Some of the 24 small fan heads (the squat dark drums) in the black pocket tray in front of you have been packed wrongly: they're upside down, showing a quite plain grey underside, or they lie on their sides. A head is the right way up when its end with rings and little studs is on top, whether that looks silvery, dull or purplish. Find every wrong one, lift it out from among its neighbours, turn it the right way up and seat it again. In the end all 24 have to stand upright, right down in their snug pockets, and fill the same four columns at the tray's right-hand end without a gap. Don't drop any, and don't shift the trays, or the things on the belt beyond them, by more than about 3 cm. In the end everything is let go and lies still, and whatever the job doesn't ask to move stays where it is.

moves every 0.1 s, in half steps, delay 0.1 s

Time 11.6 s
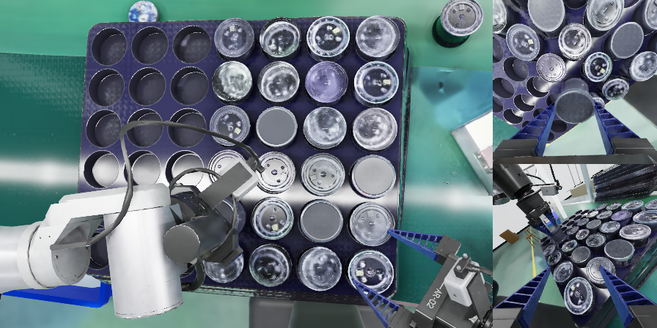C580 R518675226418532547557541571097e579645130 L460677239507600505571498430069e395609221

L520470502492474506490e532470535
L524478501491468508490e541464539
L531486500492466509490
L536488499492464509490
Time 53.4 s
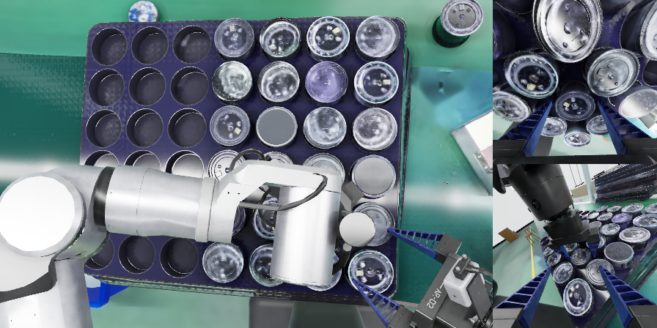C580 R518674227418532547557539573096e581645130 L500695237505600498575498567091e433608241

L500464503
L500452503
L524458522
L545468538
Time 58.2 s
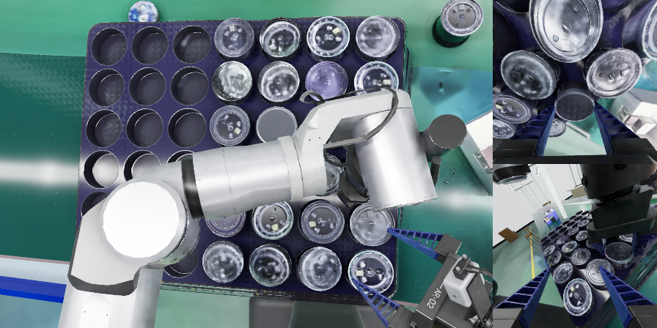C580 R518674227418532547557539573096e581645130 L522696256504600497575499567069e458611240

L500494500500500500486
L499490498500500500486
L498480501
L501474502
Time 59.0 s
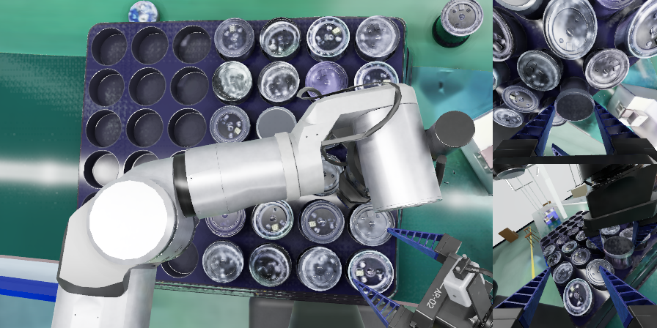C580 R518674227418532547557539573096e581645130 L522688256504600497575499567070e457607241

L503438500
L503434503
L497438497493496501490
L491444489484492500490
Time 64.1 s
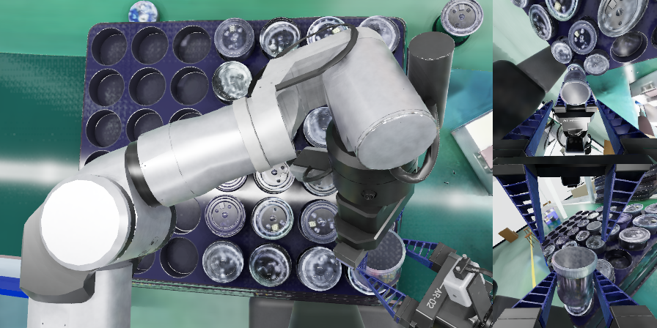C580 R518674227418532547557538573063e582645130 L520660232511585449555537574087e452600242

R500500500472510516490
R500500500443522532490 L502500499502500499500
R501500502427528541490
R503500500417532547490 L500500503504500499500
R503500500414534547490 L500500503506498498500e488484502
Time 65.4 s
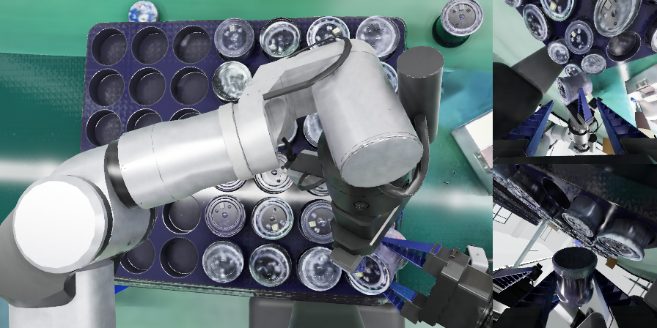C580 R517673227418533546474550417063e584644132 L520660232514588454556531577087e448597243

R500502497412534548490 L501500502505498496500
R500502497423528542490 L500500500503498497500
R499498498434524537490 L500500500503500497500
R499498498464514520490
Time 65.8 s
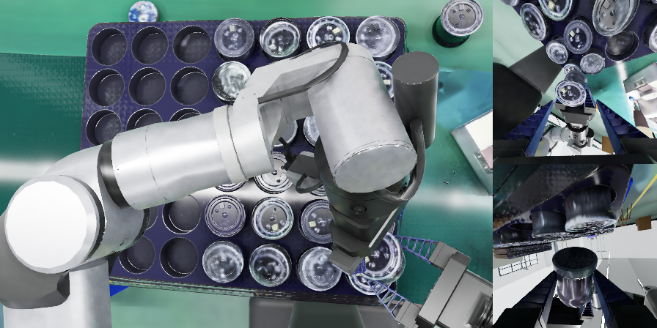C580 R518673228417533545448481417063e587640130 L520660232516588456556529578087e446597243

R499498498493504504490
hold
hold
hold
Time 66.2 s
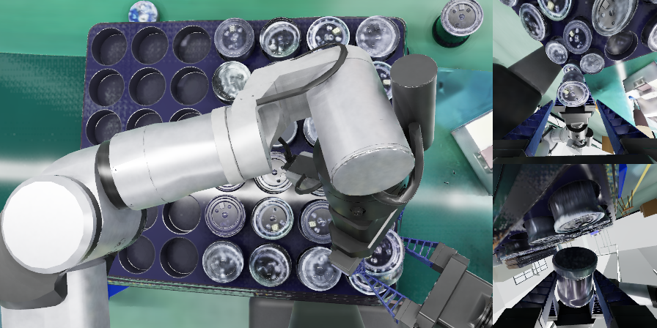C580 R518673228417533545446471421063e588639129 L520660232516588456557528578087e446597243

hold
hold
L501512492
L501522486
L497524484
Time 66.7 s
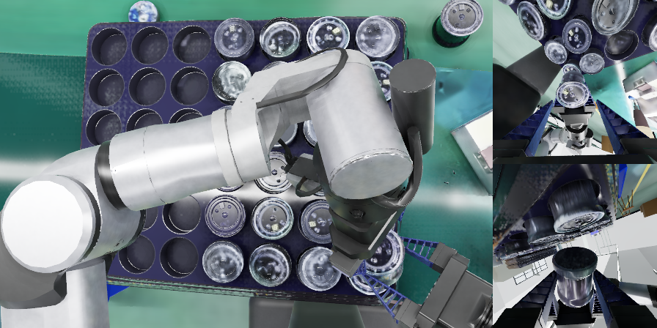C580 R518673228417533545445471421063e588639129 L520662231517589457556527578087e445597243

L498514488
L498512491
L500512494
L500514494
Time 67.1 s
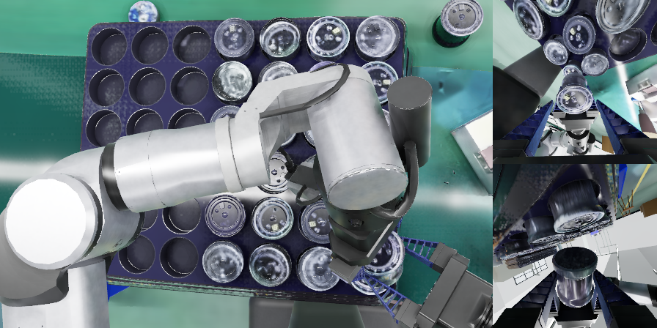C580 R518673228417533545445471421063e588639129 L520665229517589457557527578087e445599243

L502512493
L501512492
L501510492
L499510493
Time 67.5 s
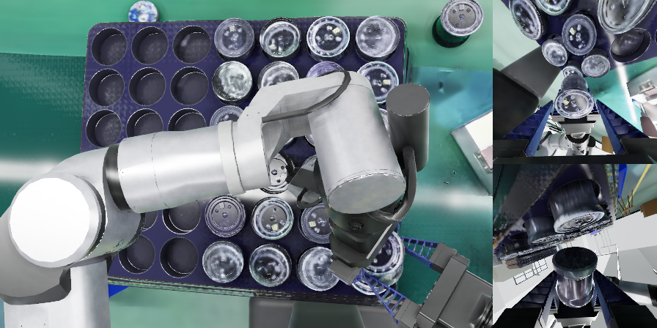C580 R518673228417533545445471421063e588639129 L520667228517589457556527578087e445600243

L499506496
hold
hold
hold
L502500499500500500468
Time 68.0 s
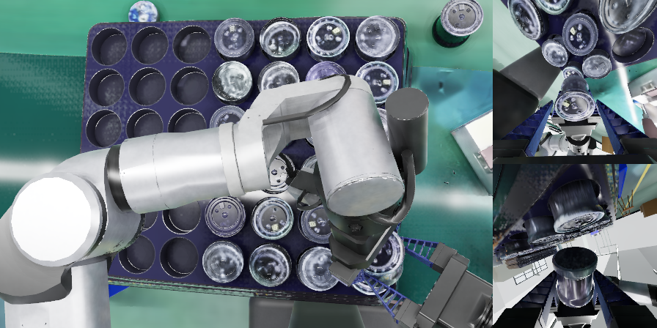C580 R518673228417533545445471421063e588639129 L520668227517589457556527578087e445600243

L502500499500500500468
L500500500501500502481
L500500500500500500485
L500500500500500500485
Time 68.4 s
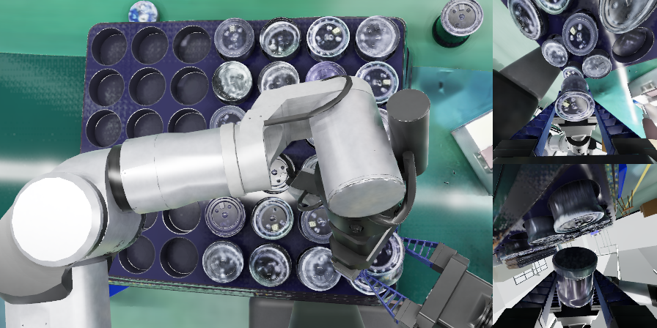C580 R518673228417533545445471421063e588639129 L520668227517589457556527578071e445600243

L500500500500500500485
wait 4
R500500500501500502535
R500500500500500500535
R502502499500500500524
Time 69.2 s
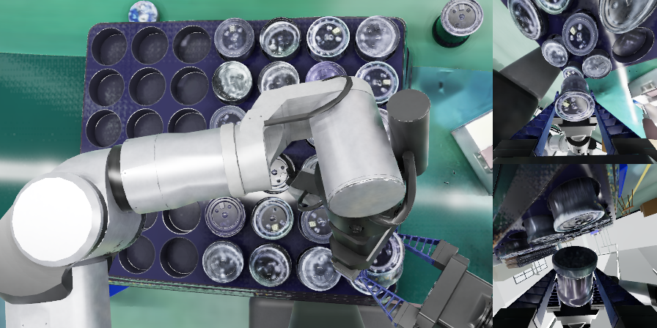C580 R518672228417532545446471421072e588639129 L520668227517589457556527578071e445600243

R499500498500498500506
hold
hold
hold
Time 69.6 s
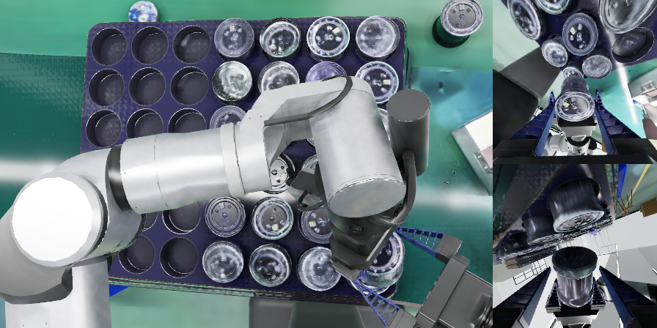C580 R518673228417533545446471421096e588639129 L520668227517589457556527578071e444600243

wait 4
L486508509
L471516519
L465516542510504499490
L467512560517510499490
L476506552514510498490
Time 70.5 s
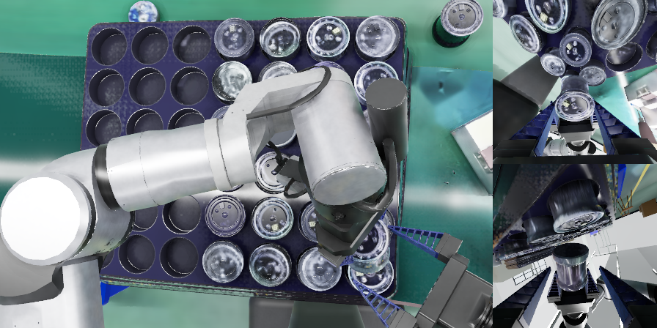C580 R518673228417533545446471421096e588639130 L515671233516590461559523577071e442601243

L494498555514508498490
L509488566517512499490
L514486557514510498490
L520492549513508497490
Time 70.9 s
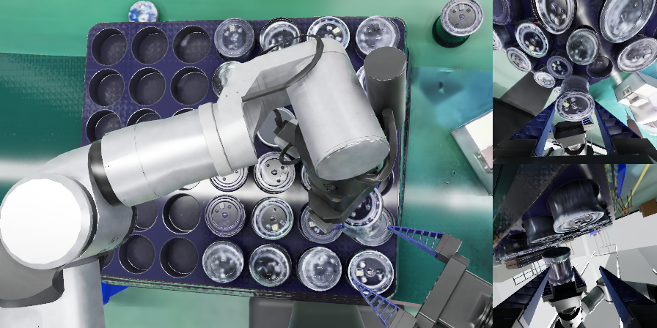C580 R518673228417533545446471421096e588639130 L514670245514594470566514574071e444598243

L522496544514508498490
L519496539514508498490
L515496530512506498490e517504499
L508498519506504498490e512508498
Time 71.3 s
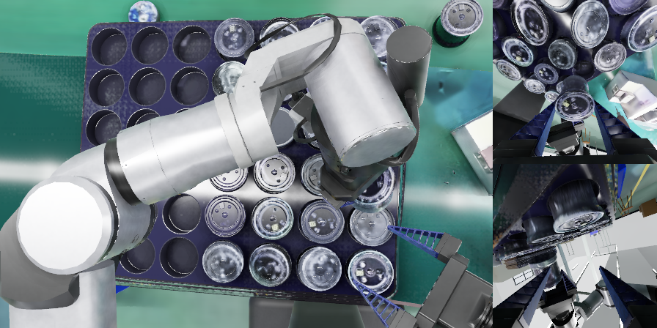C580 R518673228417533545446471421096e588639130 L518669253514597478570506571071e449597243

L508506509503504497490
L506514510506504500490
L506514508506504500490
L505512506
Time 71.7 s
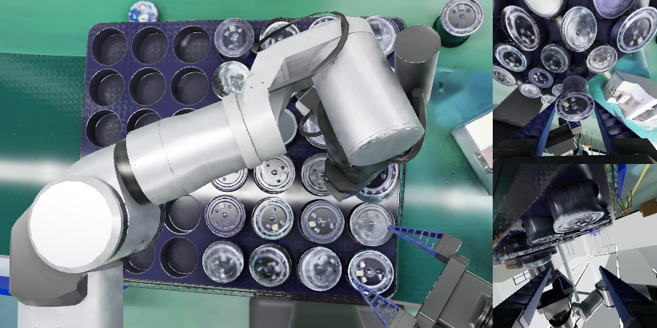C580 R518673228417533545446471421096e588639130 L519671256514597481573503569071e451598242

L505510506504502499490
L504510507504502499490
L502510506504504499490
L504510505
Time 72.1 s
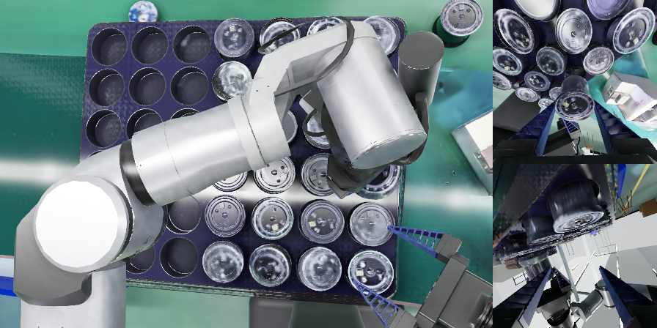C580 R518673228417533545446471421096e588639130 L520673257514598484574500568071e451599242

L503506500
hold
hold
hold
L500522500499500498507
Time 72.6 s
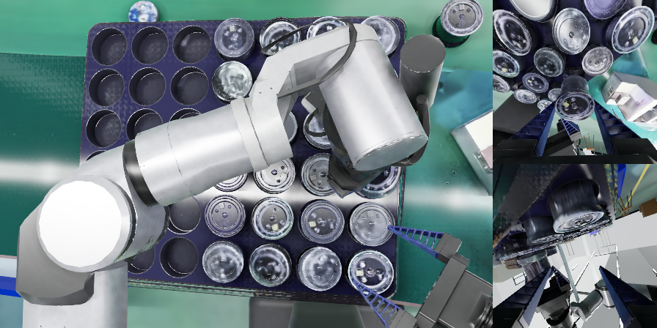C580 R518673228417533545446471421096e588639130 L521673257514598485574500567071e452600242

L500540500497500497500
L499550498
L500548500
L499540498
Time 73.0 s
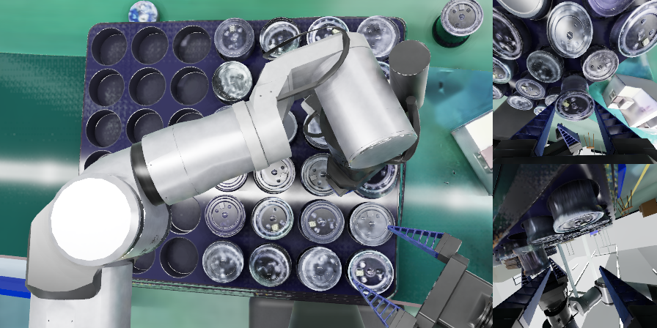C580 R518673228417533545446471421096e588639130 L521681257516597484574499567071e451603242

L499530498
L497520503
L497516505
L498516504501500502500
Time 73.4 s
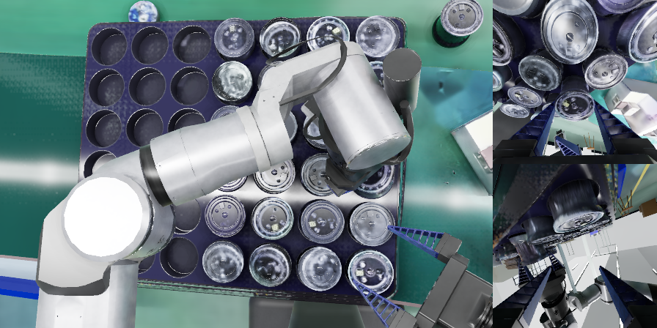C580 R518673228417533545446471421096e588639130 L520687258516597484574499567071e452607242

L502518499503500503500
L503520495506500508500
L505520493511500509500
L506514492509502508500
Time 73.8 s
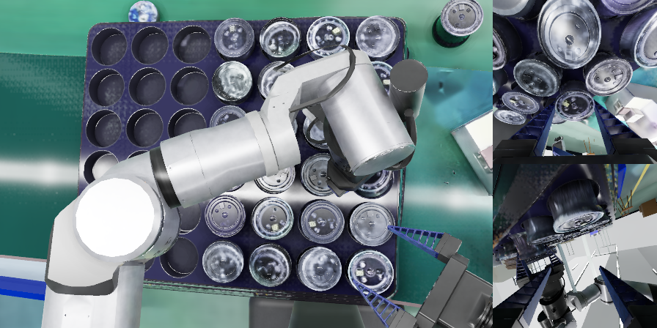C580 R518673228417533545446471421096e588639130 L520691258512598487574500567071e454608241

L505510493507502505500
L505510496505500503500
L505510496504500505500
L505510496504500505500
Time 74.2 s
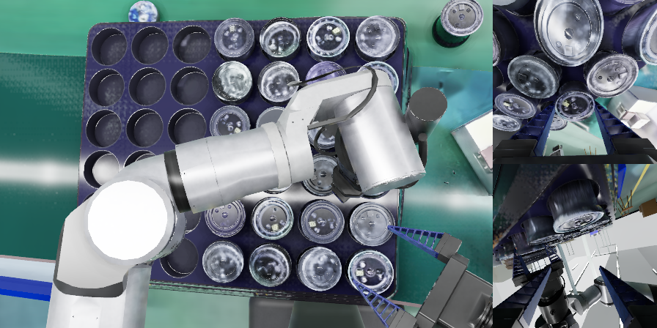C580 R518673228417533545446471421096e588639130 L521694256508599492574500567071e456608241

L503510497505500503500
L502506499
hold
hold
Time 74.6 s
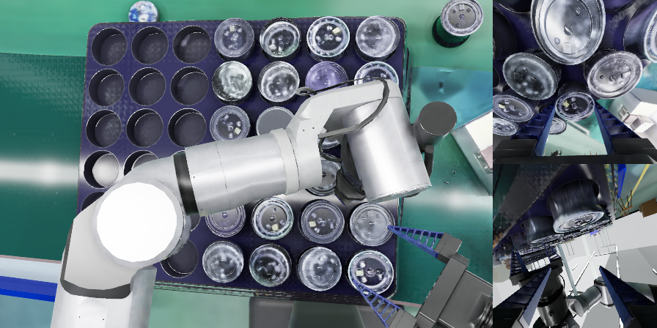C580 R518673228417533545446471421096e588639130 L521695256506600494574499567071e457608241

hold
hold
L502500499500500500521
L500500500500500500521
L500500500500500500513
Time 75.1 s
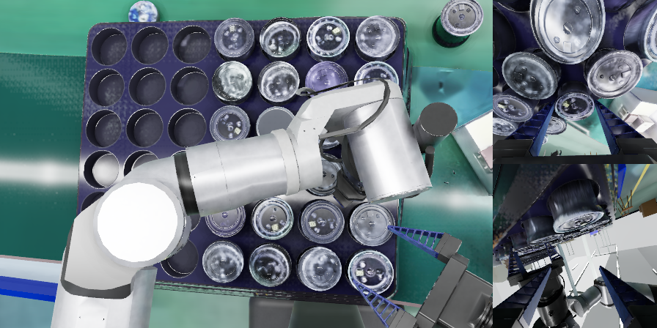C580 R518673228417533545446471421096e588639130 L522695256506600494574499567084e457608241

hold
hold
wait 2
L500492500
L500482500
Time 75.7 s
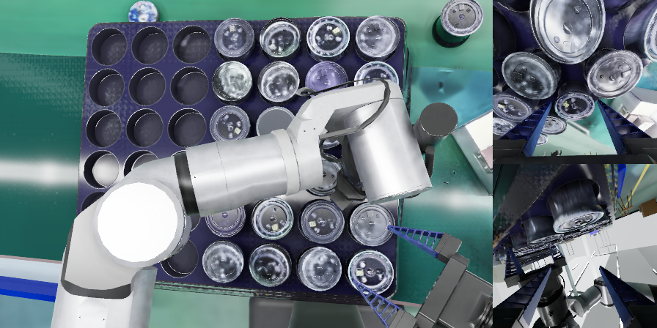C580 R518673228417533545446471421096e588639130 L522695256506600494574499567092e457607241

L498464501
L500452500
L476460515501500502500
L449474527503500503500
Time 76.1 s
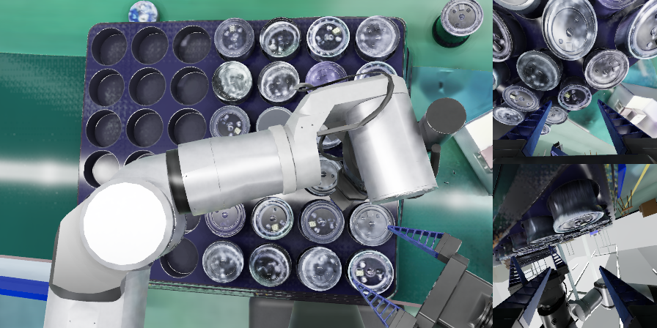C580 R518673228417533545446471421096e588639130 L521688257506600495575499567092e456604242

L461488519
L463492515501500502500
L447490524
L441490529501500502500
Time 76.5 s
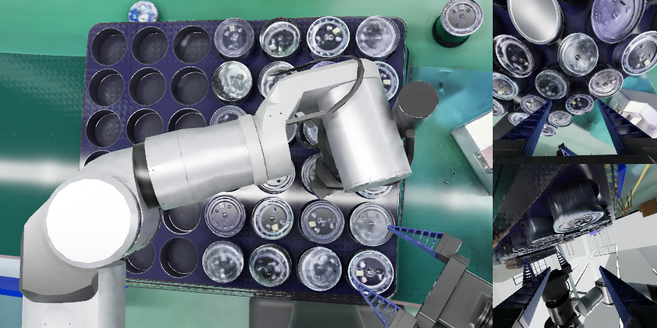C580 R518673228417533545446471421096e588639130 L512685262505600497575499567092e449601242

L444494526
L441494529501500502500
L442494528
L444496526500500503500e463510497
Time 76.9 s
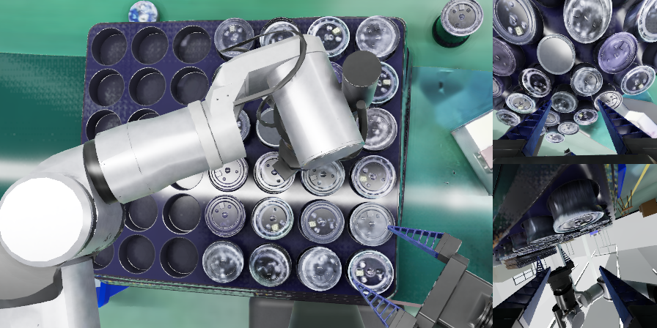C580 R518673228417533545446471421096e588639130 L500683268504600498575498567092e440600243

L445500525500500503500e465512496
L454500523501498502500
L465498517
L471504512
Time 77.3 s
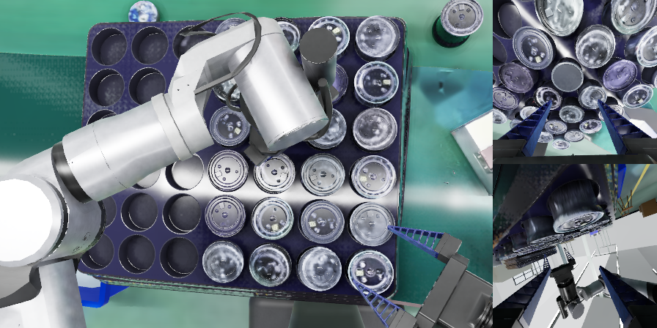C580 R518673228417533545446471421096e588639130 L490683273502600499575499566092e434601242

L475508511501500502500
L479508510
L484508506
L487508506
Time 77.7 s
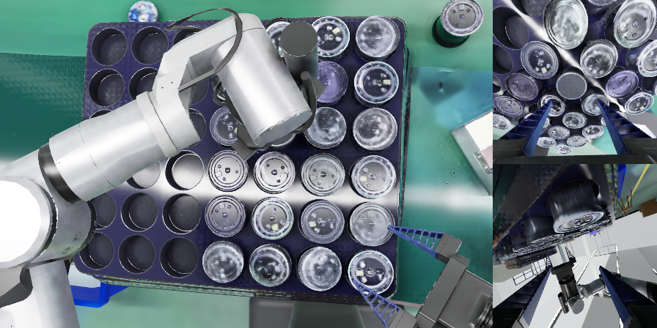C580 R518673228417533545446471421096e588639130 L485684276501600500575499566092e431601241

L487506506
L487504506
L487506506501498502500
L488506505
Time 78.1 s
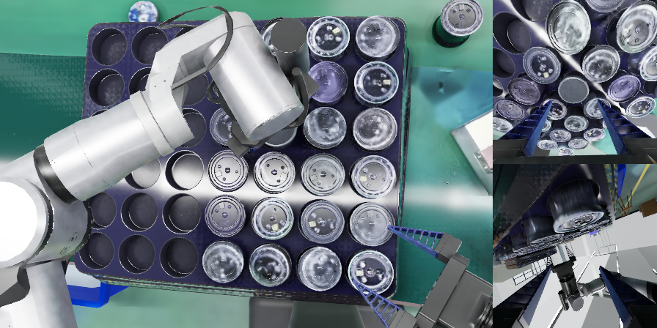C580 R518673228417533545446471421096e588639130 L483685277501600500575499566092e430601241

L491504502
L496502501
hold
hold
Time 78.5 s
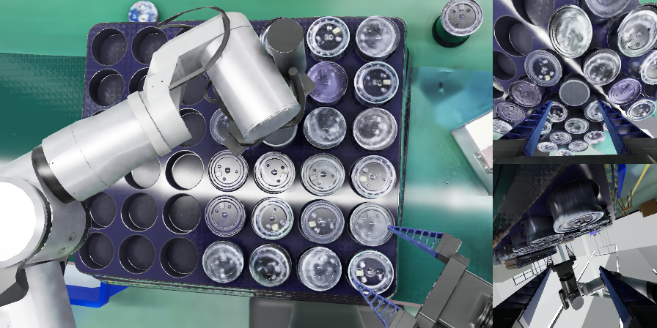C580 R518673228417533545446471421096e588639130 L482685277501600501575499567092e430601241

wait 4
L498516501
L498528501
L500522497
L502518499
L503520500
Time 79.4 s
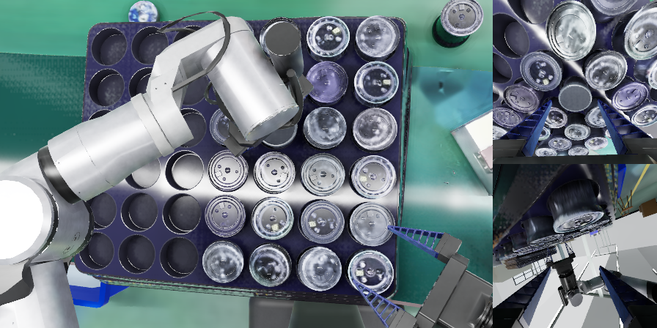C580 R518673228417533545446471421096e588639130 L481689278501600501574499567092e430603241

L500522497
L502516499
L502514499
L503508497
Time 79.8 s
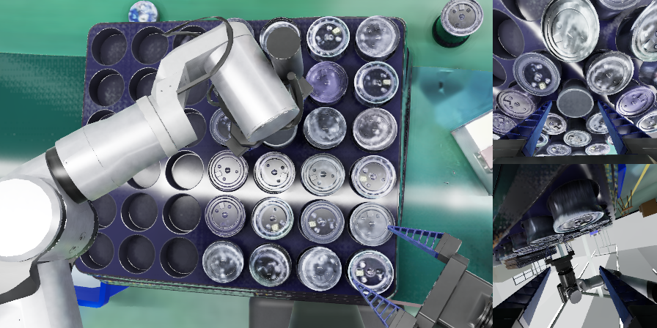C580 R518673228417533545446471421096e588639130 L481693278501600501574499567092e430605241

L502508499
L502510499
L502512499
L503510497
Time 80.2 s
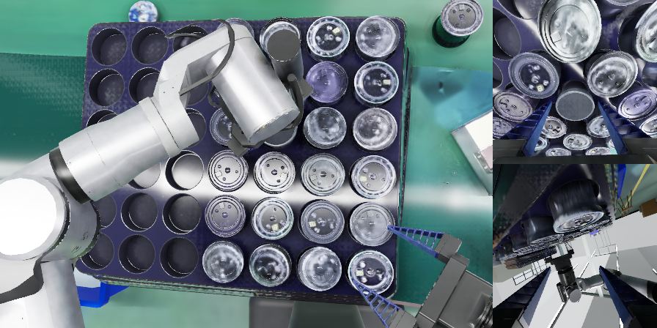C580 R518673228417533545446471421096e588639130 L481695278501600501574499567092e430606241

L503506497
hold
hold
hold
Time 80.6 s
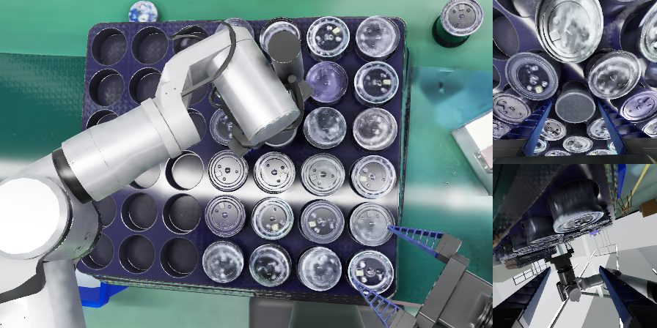C580 R518673228417533545446471421096e588639130 L481696277501600501574499567092e431607241

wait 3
L500500500500500500463
L500500500500500500463
L500500500500500500477
L500500500500500500485
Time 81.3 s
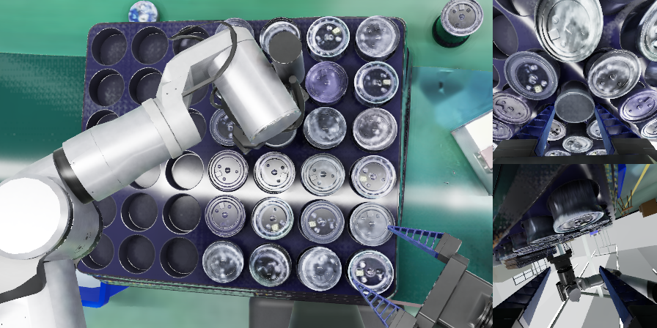C580 R518673228417533545446471421096e588639130 L481696277501600501574499567070e431607241

L500494500500500500485
L500490500500500500485
L500480500
L501474502
L501466502
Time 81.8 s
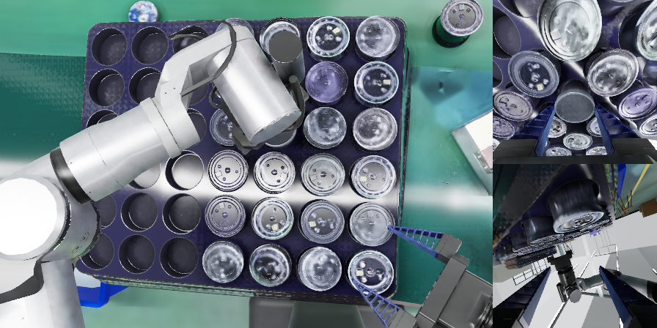C580 R518673228417533545446471421096e588639130 L481694277501600501574499567070e430606241

L500462503
L500452503
L500446503
L500436503
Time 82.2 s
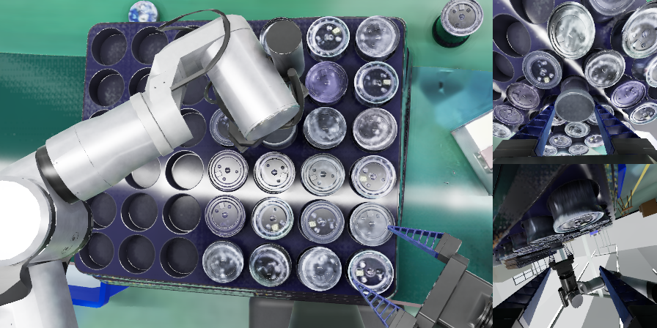C580 R518673228417533545446471421096e588639130 L481686277501600500574499567070e430602241

L501432502
L513434484493496498490
L524436467486492496490
L534456456485492497490
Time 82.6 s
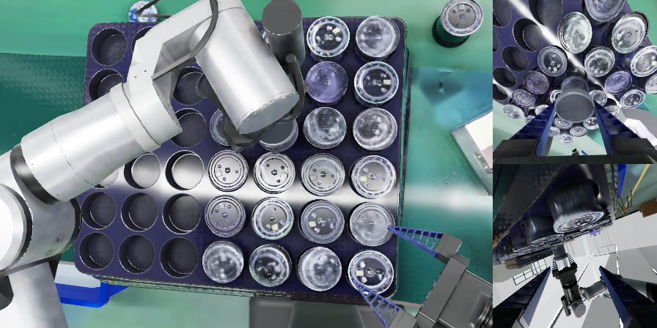C580 R518673228417533545446471421096e588639130 L483673274501600496573502568070e429596241

L540476448486494496490e515502503
L540486445486494496490
L540490442487494498490
L542494441489496499490
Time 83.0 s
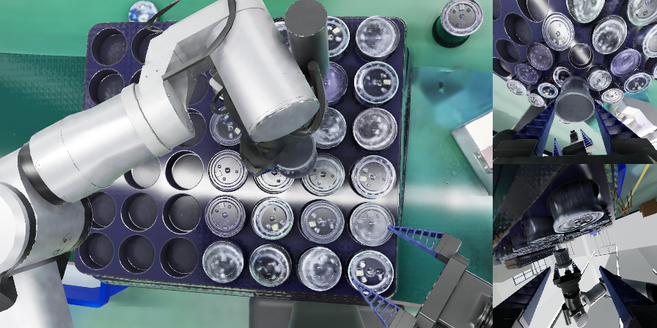C580 R518673228417533545446471421096e588639130 L491669264504599486569507572070e432595242

L540496442487496498490
L540496445489496496490
L542500444490496498490
L543502443490496498490
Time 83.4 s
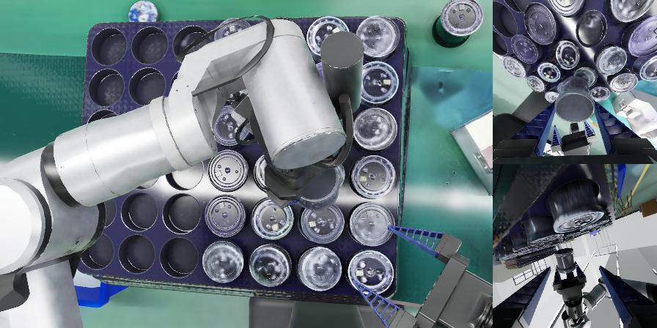C580 R518673228417533545446471421096e588639130 L499668252506597478566513574070e435597242

L543502443487496498490
L543500443487496498490
L544502444489496496490
L542500451489496496490
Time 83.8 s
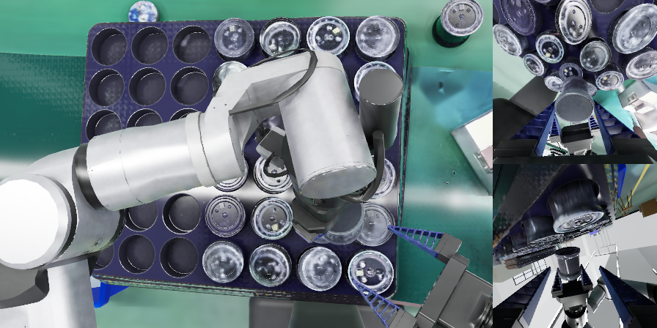C580 R518673228417533545446471421096e588639130 L508669240508595470563518575070e440599243

L536498459489496496490
L530498470490494498490
L525498477493496498490
L521498482495498497490
